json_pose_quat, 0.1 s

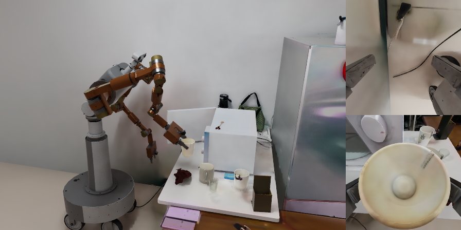R 744 -254 170, 77 3 -64, 4 -100 0, 79. L 299 469 -369, 10 2 -99, 1 -100 -2, 84. Base. Camera 1041 -1869 954, -22 91 -34, 97 23 0
{"right": {"position": [0.744, -0.254, 0.170], "rotation": [0.007, -0.904, -0.018, -0.427], "gripper": 0.079}, "left": {"position": [0.299, 0.469, -0.369], "rotation": [0.010, -0.999, -0.007, -0.050], "gripper": 0.084}, "base": [0.000, 0.000, 0.000]}

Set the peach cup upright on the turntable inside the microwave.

{"right": {"position": [0.743, -0.197, 0.160], "rotation": [0.012, -0.898, -0.024, -0.440], "gripper": 0.074}}
